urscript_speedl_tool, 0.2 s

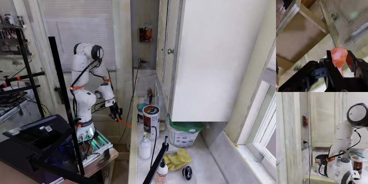R -169 845 1102, 32 93 -18, 72 -11 69, 32. Camera 892, 0 46 89, 100 0 0

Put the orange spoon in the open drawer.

speedl(in_tool([0.024, -0.131, 0.150, 0.39, -0.10, 0.41]), a=5)
rq_move(255)
